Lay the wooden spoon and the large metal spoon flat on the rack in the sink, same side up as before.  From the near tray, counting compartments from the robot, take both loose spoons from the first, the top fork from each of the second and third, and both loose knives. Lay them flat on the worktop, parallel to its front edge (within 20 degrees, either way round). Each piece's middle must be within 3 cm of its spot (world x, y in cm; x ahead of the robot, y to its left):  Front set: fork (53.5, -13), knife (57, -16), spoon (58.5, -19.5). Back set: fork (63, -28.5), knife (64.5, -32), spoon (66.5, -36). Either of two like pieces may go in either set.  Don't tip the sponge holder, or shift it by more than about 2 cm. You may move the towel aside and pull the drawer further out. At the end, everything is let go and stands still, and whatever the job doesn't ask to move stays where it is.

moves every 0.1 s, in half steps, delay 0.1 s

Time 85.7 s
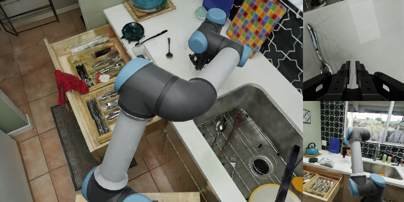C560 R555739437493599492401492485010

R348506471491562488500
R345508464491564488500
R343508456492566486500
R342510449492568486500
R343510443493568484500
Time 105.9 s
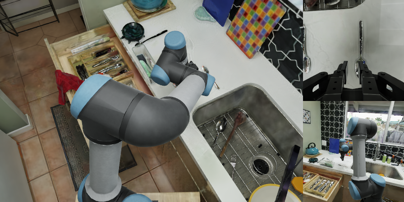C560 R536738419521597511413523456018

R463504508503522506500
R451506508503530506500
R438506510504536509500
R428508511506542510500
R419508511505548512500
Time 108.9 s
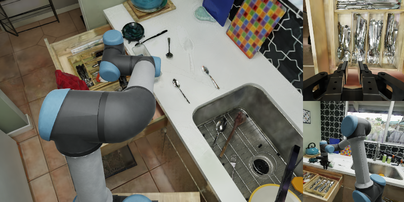C560 R466746414504600493456508589018

R493498500
R495498501
R495498501
R497498501
hold
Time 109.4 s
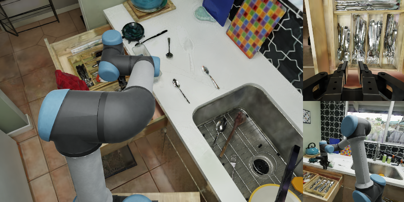C560 R465746414504600493457508590018

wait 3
R499530506
R495606516497500498500
R489706519492500498500
R482794510487500495500
R486754504490500494500
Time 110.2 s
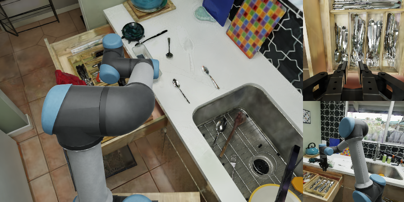C560 R464761417504600491457510590018

R486766485490500494500
R488720477491500495500
R493660477493500496500
R495604481
R498558487
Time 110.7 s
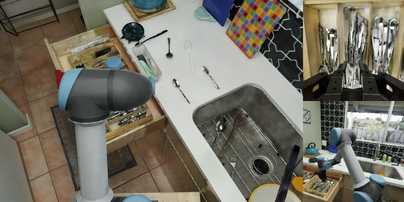C560 R462794415506599486457515589018

R501530491
R501514494
R502506497
R502502497
hold
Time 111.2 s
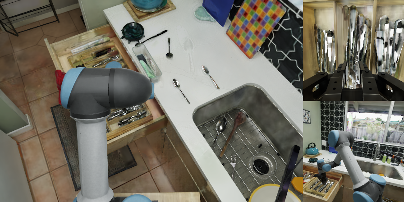C560 R462798414507599486457516589018

hold
R500496500
R499496502
R499494502
R501494503
R501494503
R501496503
hold
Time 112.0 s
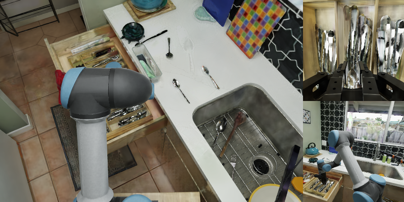C560 R462798414507599485457516589018

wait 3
R502506501502502501500
R502510501
R503516499503502502500
R504520498
R505522496503502502500
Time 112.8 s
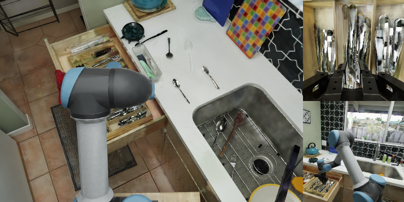C560 R462798415507599487457515589018

R503522495
R504522493
R502522492
R502522492
R501520491
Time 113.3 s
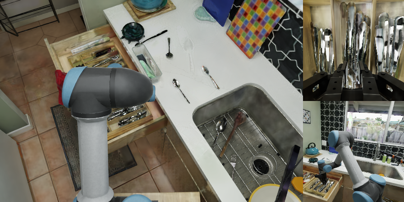C560 R463800415506599489458513590018

R500520493
R500520493
R500518493
R500518493
R501518494
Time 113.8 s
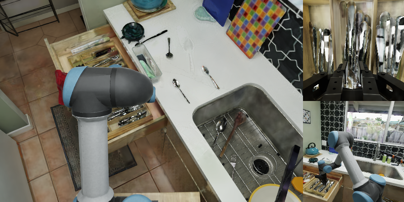C560 R463801415506599489458513590018

R501518494
R501518494
R500518493
R500518493
R500518493
